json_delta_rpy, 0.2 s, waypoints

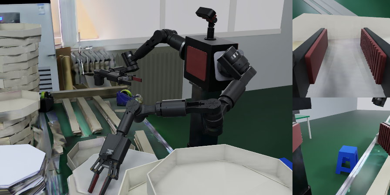R 337 -152 317, -47 89 0, 89 47 -1, 84. L 761 662 187, 56 50 -66, 68 -74 1, 40. Camera 938 1678 920, -32 -88 -34, -94 34 0

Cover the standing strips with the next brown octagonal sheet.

{"right": {"position": {"x": -0.2, "y": 0.1, "z": -0.1}, "grip": 0.99}, "left": {"position": {"x": -10.9, "y": -9.9, "z": -1.1}, "rotation": {"roll": -0.5, "pitch": 0.4, "yaw": 0.0}, "grip": 0.49}}
